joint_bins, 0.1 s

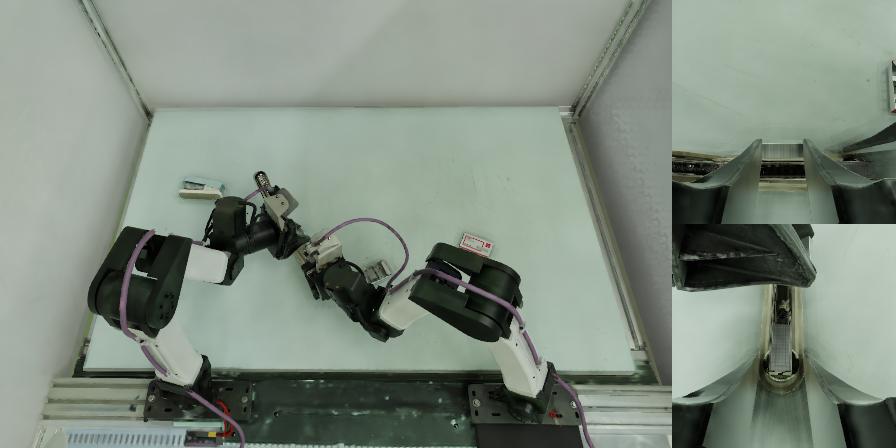R joints 62 121 48 50 24 10, 280 93 19, 75 56 -36, 60 -80 1, 38. L joints -13 99 30 40 38 16, 348 127 62, 54 -76 -35, -80 -59 4, 33. Camera -180 13 973, 51 3 -86, 2 -100 -3

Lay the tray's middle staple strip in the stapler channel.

128 128 128 128 128 128 96 132 128 129 124 134 132 80
